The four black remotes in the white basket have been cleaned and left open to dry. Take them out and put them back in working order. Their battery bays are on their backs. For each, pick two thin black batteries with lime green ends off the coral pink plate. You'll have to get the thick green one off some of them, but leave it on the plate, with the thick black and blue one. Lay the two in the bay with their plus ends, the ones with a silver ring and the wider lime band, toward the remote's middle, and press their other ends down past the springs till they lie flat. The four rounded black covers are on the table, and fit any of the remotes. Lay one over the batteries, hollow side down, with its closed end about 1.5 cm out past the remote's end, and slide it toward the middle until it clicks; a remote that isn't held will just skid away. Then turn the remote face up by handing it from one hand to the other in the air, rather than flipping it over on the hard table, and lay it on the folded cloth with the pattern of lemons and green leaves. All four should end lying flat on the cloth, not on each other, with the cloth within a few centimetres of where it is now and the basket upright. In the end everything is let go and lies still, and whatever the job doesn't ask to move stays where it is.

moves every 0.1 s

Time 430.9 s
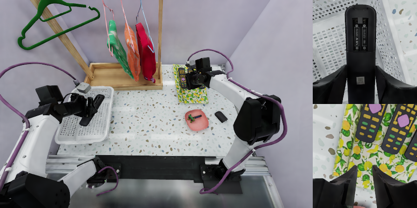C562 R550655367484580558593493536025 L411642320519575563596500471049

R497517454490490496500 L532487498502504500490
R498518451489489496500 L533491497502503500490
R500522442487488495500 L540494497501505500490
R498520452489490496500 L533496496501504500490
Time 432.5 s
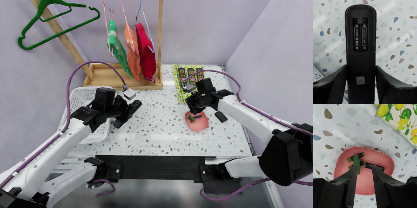C562 R551660326482592536580493559025 L458646316538577551581499441049

R500519480492496498500 L531506507504502499490
R500517482493496498500 L539508507504504499490
R500517482493496498500 L531506506504503499490
R500517482493496498500 L529505508504502498490
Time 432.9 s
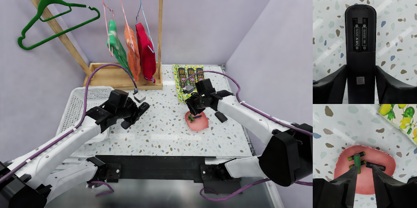C562 R551661325483592534579493560025 L468651315541578547576499435049

R500515484493497499500 L531505509505503498490
R500511490495498499500 L540509508505505498490
R500507495497499500500 L546513506504507497490
R501506497 L545511508505506496490
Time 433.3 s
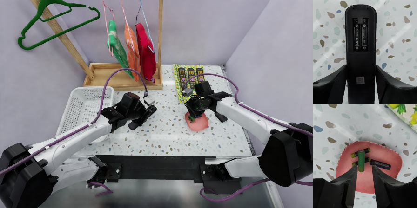C562 R551663322482594530578495562025 L479657314544579543571499430049

R500505498 L544510511506506496490
R500504500 L540511512506505496490
R500502501 L536509513507505495490
R500502501 L530505515507504494490
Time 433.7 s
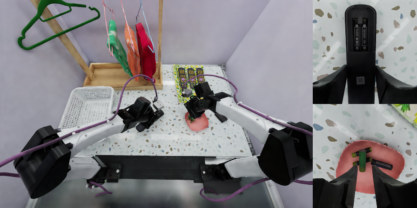C562 R551664321482594529578496563025 L488666313546580538565499424049

L526500515508503494490
R500499502 L523498513507503494490
L520497511506503495490
R500499502 L516497509506502495490
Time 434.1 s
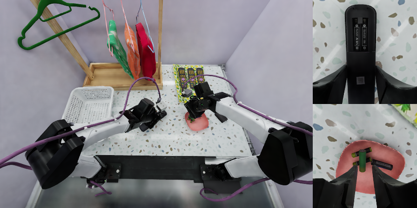C562 R551664321482594529578496563025 L492669314548579538564499423049

L513497509505502496490
R500499502 L512498508505503496490
L511500506504503496490
R500499502 L511501505504504496490
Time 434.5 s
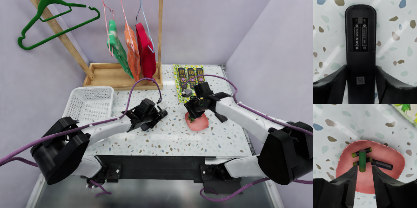C562 R551664321482594528578496563025 L494671316549578539563499423049

R500499502 L510499504504504496490
R500499502 L508498503504504497490
R500499502 L507497501503503497490
R500499502 L506496500503503497490
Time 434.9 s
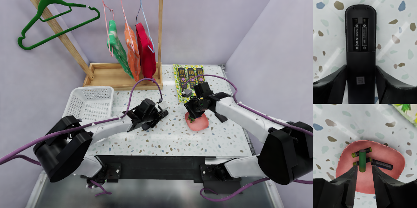C562 R551664321482594528578496563025 L495672316550577540562499422049

R500499502 L505497500502502498490
L505497499502502498490
R500499502 L505497500502502498490
L504497500502502498490
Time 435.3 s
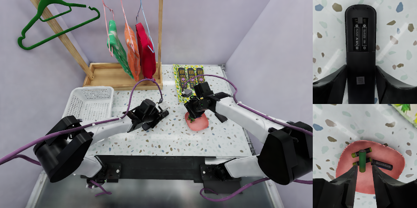C562 R551664321482594529578496563025 L496672316552576540561500421049

L502497500
L501497501
L500497501
L500497501
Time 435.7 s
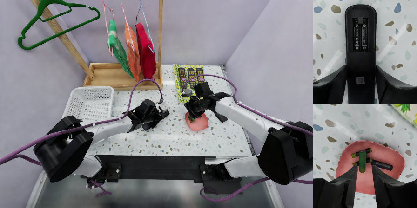C562 R551664321482594529578496563025 L496671316553575540560500420049

L500498501
L500498501
L500498501
L500498501
L500498501
L500498501
L500498501
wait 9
L500503499
L499508498
L499511498
L498514498
L499515499
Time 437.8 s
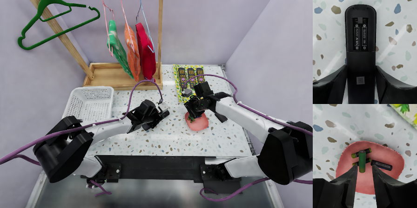C562 R551664322482594529578495563025 L496672316554574541560500420049

L500516500
L499516499
L498517498497500502490
L497518496497500503490
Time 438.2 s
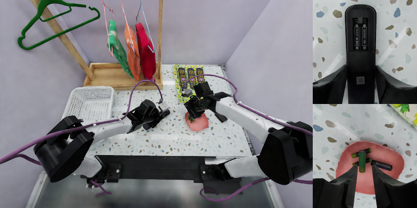C562 R551664322482594529578495563025 L497671317555573542560500420049

L497518496497500503490
L497517496497500503524
L497517496497500503524
L497515496497500502522
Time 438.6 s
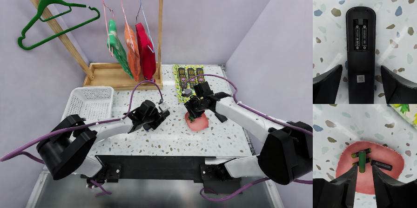C562 R551664322482594529578495563025 L497673317554573541560500420071

L496511496498500502500
L497506497
L498504498
L498503498
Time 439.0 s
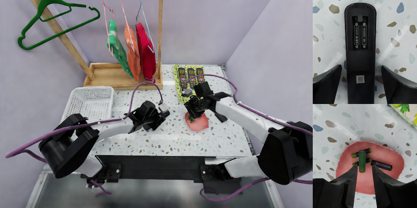C562 R551664322482594529578495563025 L497675317554574541560500420072

L489502491503500496500
L480500484507500490500
L474499478510500487500
L474498477509500487500
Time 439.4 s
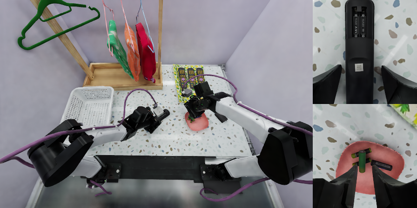C562 R551664322482594529578495563025 L492674313561563547561500420072

L479497482508501489500
L483498486507501491500
L485498489505500493500
L487498491504500494500
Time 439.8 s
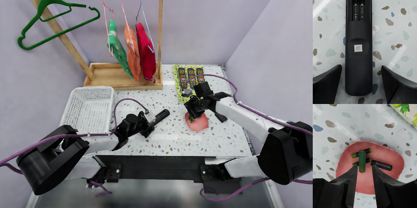C562 R551664322482594529578495563025 L487674308568553551560500420072

L489498492503500495500
L490498493503500496500
L490497494503500496500
L491497494503500496500
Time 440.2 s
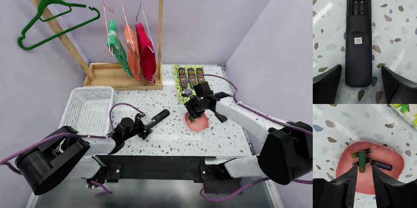C562 R551664322482594529578495563025 L485674306570548553560500420072

L493498496502500497500
L496499498
hold
hold
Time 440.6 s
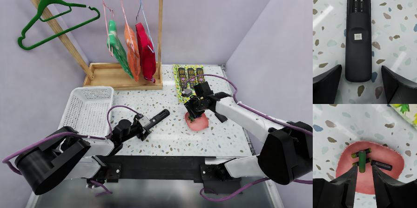C562 R551664322482594529578495563025 L484674305571546553560500420072

hold
hold
hold
hold
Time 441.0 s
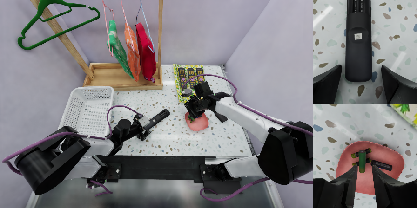C562 R551664322482594529578495563025 L484674305571546553560500420072

hold
hold
hold
R506496495500500500540 L500500501500499500460
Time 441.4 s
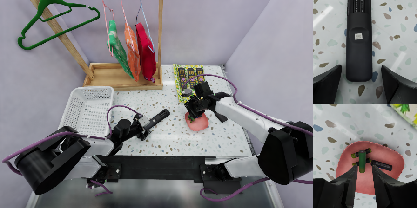C562 R551664322482594529578495563030 L483674306571546553560500420066

R512492491500500500540 L500500501500499500460
R516489487500500500534 L500500501500499500460
R519487483500500500507 L500500501500499500460
R519489481 L500500501500500500460
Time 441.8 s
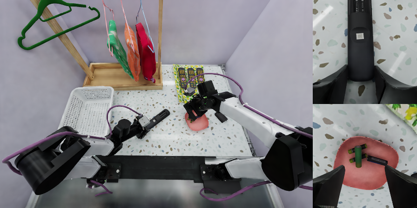C562 R554660322482593532579494561069 L483674306571546553560500420046

R517496478497498499500 L500500501500500500460
R514501479495498499500
R512503479495498499500
R511502480496498499500
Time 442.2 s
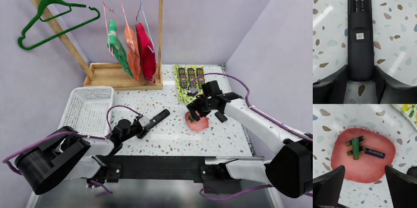C562 R557658319483593531579494562069 L483674306571546553560500420046

R512500481497498500500
R512499481497498500500
R510501482497499500500
R507503483497499500500
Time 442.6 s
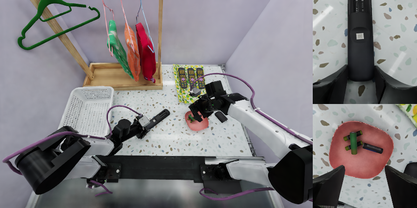C562 R559657318482593532579494562069 L483674306571545553560500420046

R505505484496498500500
R504505486496498500500
R504505487497499500500
R504505487497499500500
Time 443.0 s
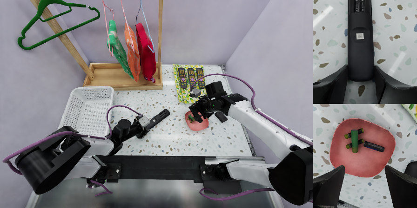C562 R559657316482594530578495562069 L483674306571545553560500420046

R504504489
R502502493
R501501497
hold
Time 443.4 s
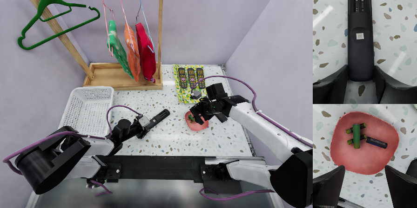C562 R560658314482594529578496563069 L483674306571545553560500420046

hold
hold
hold
hold
R493501506500500500460
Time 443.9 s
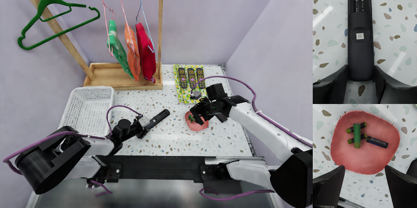C562 R560658314482594528578496563063 L483674306571545553560500420046

R486503511500501500460
R481505515500501500466
R478506519501502500493
R477503523503502500500
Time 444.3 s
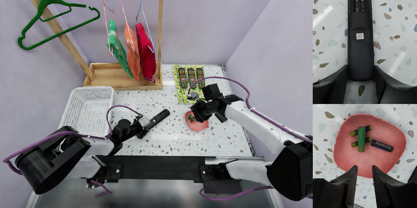C562 R557661314482595525577498564025 L483674306571545553560500420046

R480500524505503500500
R484498523505503500500
R487500521504503500500
R488501520504503499500
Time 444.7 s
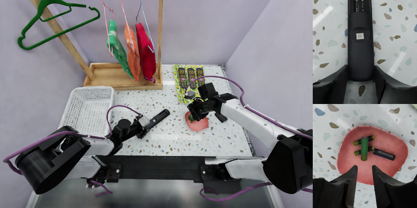C562 R554662317481595525577499564025 L483674306571545553560500420046

R489503519504503499500
R488503518504503499500
R489502517504503500500
R491500516504503500500
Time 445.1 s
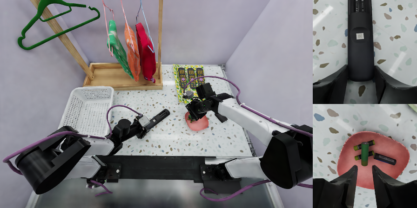C562 R552664318481595525577499563025 L483674306571545553560500420046

R492498515504503500500
R493498514504502499500
R493498513504502499500
R494498513503502499500
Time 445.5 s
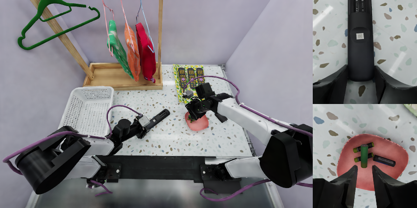C562 R552664319481595526578498563025 L483674306571545553560500420046

R494497511503502499500
R497497509502502500500
R499498504
hold
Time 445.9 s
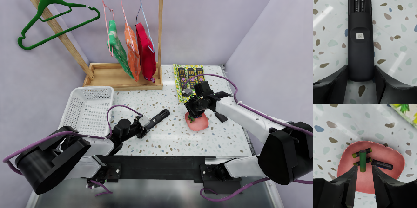C562 R551664322482594529579496561025 L483674306571545553560500420046

hold
hold
R500506498498501499500
R500511497496502499500
R500514496495502498500
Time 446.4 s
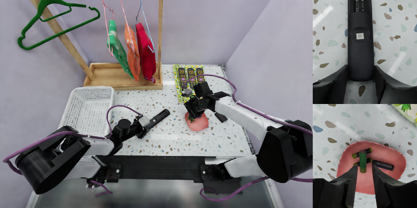C562 R551665321483595527580497560025 L483674306571545553560500420046

R500514496495502498500
R500508497497501499500
R500506498498500499500
R500506498498500499500
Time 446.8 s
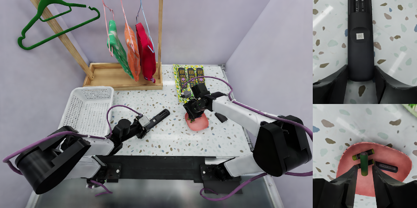C562 R551669320485596523580498559025 L483674306571545553560500420046

R500506498
R500507498497500499500
R500506497
R500506497497499499500
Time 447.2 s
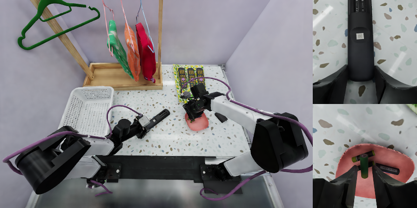C562 R551671320486597521581499559025 L483674306571545553560500420046

R500506497
R500505497
R500502497
R500500498
